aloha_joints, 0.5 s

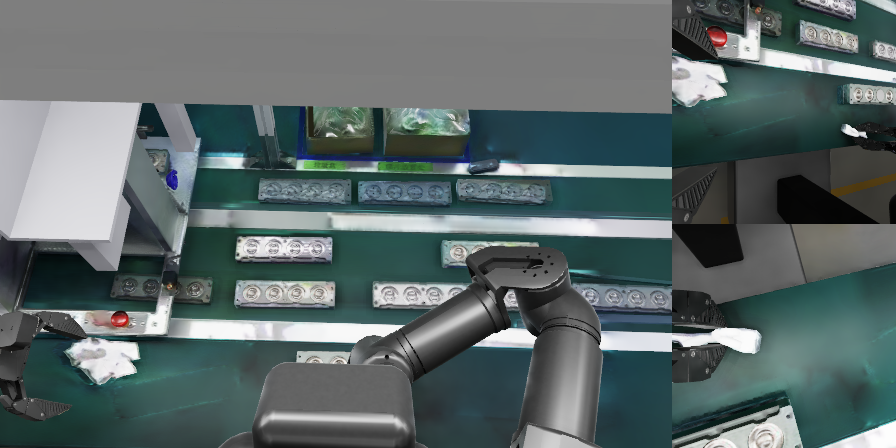R joints -78 -22 112 -135 -125 40 -65, 130 11 16, 4 18 -98, 97 -24 0, 19. L joints 88 56 82 -118 26 -8 -86, 190 422 169, 0 -50 -87, -100 0 0, 108. Camera -7 -16 1155, 45 2 -90, 4 -100 -1
[1.533, 0.973, 1.433, -2.068, 0.448, -0.141, -1.494, 1.00, -1.364, -0.384, 1.958, -2.362, -2.182, 0.703, -1.132, 0.17]

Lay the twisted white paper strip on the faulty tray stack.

[1.533, 0.973, 1.433, -2.068, 0.448, -0.141, -1.494, 1.00, -1.460, -0.390, 1.871, -2.442, -2.368, 0.692, -1.195, 0.00]
